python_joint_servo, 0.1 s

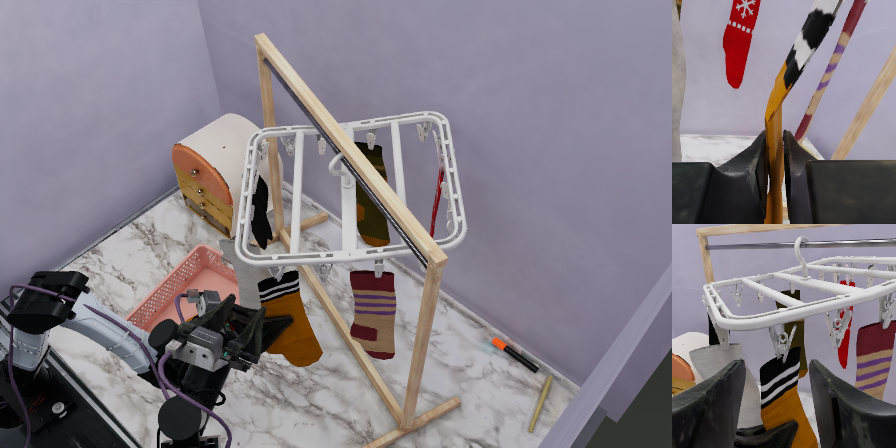R joints 48 48 52 25 27 -14, 258 -137 475, 86 29 43, 32 -95 0, 49. L joints -61 114 68 78 -39 -2, 357 -111 308, 87 -27 40, -42 -84 35, 11. Camera -86 -638 1371, 48 43 -76, 67 -74 0
right.servo_j([0.842, 0.832, 0.902, 0.438, 0.471, -0.253])
right.gripper.move(0.049)
left.servo_j([-1.064, 1.992, 1.188, 1.354, -0.689, -0.032])
left.gripper.move(0.011)

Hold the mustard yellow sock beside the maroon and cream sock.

right.servo_j([0.814, 0.879, 0.898, 0.490, 0.463, -0.238])
right.gripper.move(0.050)
left.gripper.move(0.000)
